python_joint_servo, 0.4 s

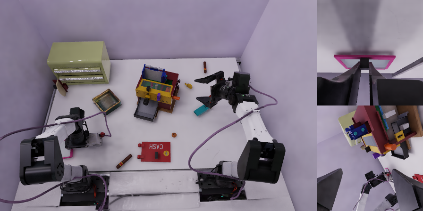R joints -8 77 57 -20 -41 72, 357 -216 228, 66 58 -49, -48 -18 -86, 87. L joints 5 81 36 -48 -15 87, 176 400 25, -6 24 -97, -99 -13 3, 14. Camera -156 -6 958, 51 -3 -86, -4 -100 1
right.servo_j([-0.143, 1.344, 0.991, -0.355, -0.724, 1.248])
right.gripper.move(0.087)
left.servo_j([0.084, 1.406, 0.635, -0.843, -0.258, 1.519])
left.gripper.move(0.014)

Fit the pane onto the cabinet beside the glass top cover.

left.servo_j([0.041, 1.317, 0.773, -1.012, -0.179, 1.392])
left.gripper.move(0.000)
